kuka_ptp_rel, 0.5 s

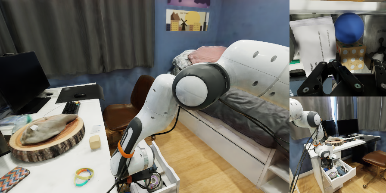R joints 30 71 5 -92 25 171 12, 515 366 -198, 2 22 -97, 10 97 22, 59. Camera 11 466 524, 83 -39 -39, -43 -90 -2

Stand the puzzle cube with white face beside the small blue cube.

PTP_REL {A1 -11.76, A2 -5.86, A3 10.02, A4 -8.85, A5 0.36, A6 4.67, A7 -8.62}
GRIP(18.2)
